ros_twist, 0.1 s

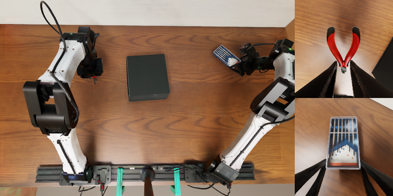R 505 -452 39, 43 43 -79, 68 -73 -3, 71. L 417 239 74, 0 1 -100, 13 -99 -1, 28. Camera 64 27 790, 33 -4 -94, -2 -100 3

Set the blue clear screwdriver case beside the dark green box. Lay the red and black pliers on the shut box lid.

right_twist: {linear: {x: 0.000, y: 0.000, z: 0.000}, angular: {x: 0.00, y: 0.00, z: 0.00}}
right_gripper: {position: 0.029}
left_twist: {linear: {x: -0.008, y: -0.001, z: -0.005}, angular: {x: 0.00, y: 0.02, z: 0.00}}
left_gripper: {position: 0.000}
